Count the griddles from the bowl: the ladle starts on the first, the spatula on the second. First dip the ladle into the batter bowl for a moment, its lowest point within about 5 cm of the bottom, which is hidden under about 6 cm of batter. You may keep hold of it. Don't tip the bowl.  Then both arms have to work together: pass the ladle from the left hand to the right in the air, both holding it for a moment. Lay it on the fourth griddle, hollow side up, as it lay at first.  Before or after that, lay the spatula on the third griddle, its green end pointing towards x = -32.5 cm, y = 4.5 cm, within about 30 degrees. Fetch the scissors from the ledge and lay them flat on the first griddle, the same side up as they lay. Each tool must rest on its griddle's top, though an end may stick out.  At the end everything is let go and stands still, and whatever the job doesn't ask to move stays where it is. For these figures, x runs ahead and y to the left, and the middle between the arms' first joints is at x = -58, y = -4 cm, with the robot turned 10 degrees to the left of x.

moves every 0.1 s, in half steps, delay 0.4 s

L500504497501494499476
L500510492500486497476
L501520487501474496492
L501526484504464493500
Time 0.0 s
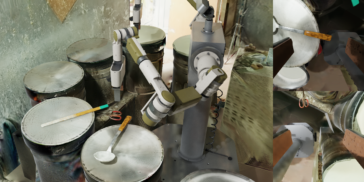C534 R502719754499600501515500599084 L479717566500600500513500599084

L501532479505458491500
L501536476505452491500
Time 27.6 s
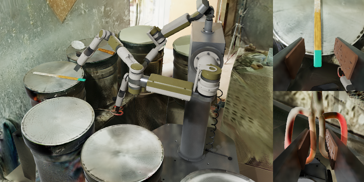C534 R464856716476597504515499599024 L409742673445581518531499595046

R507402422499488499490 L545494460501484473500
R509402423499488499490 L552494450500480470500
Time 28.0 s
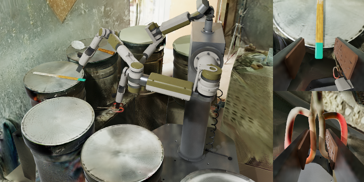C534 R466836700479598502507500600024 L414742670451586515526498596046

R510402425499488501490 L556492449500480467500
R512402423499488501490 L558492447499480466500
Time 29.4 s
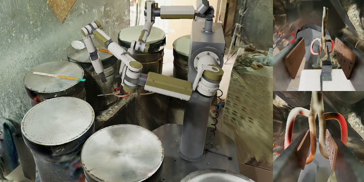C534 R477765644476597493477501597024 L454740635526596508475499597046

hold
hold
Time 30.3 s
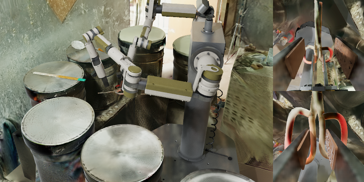C534 R479758640475597493475501597024 L457747634528596508474499597042

L507522501
L506512500500500500465
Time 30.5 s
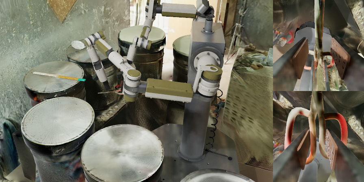C534 R479758640475597493475501597024 L458753634528596508474499597035

L503504500500500500465
L500502500500500500485
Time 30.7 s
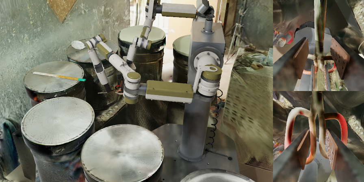C534 R479758640475597493475501597024 L459757635528596508474499597035

L500502500500500500486
L500500500500500500486
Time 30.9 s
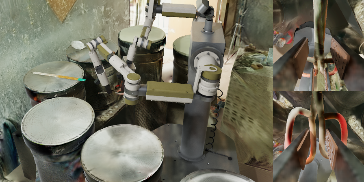C534 R479758640475597493474501597024 L460759635528596508474499597025

hold
R500498500500500500516
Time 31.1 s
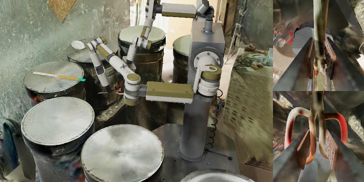C534 R479758640475597493474501597024 L460759635528596508474499597015

R500498500500500500516
R500498500500500500509
hold
R503488500
R507474501
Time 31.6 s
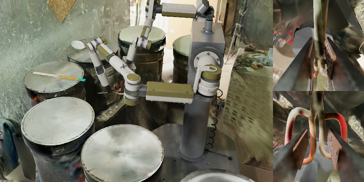C534 R479758640475596493474501597035 L460759635528596508474499597015

R523458505 L502498486499502499490
R537446507 L503496470
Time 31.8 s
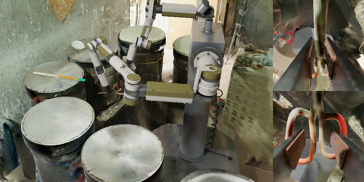C534 R479758640475596493474501597040 L460759635528596508474499597015

R563454518 L504490440500504497490
R586468525 L507486416500506494490
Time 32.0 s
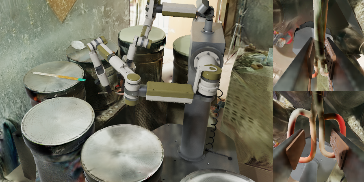C534 R479756640475596493474501597040 L460759635528596508474499597015

R584478527 L509484396500506494490
R580482526 L512482382500506494490
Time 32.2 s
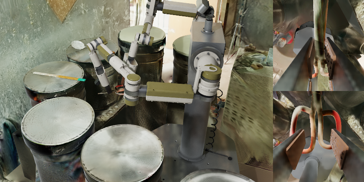C534 R482752640475596492474501597040 L460759633528596507474500597015

R556486519 L513482381498506496490
R534488513 L510482378498506496490
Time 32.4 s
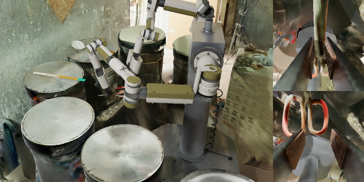C534 R490747642475596492475501597040 L461759625530595506477501597015

R516494507 L513484378500506497490
L513484378501504499490
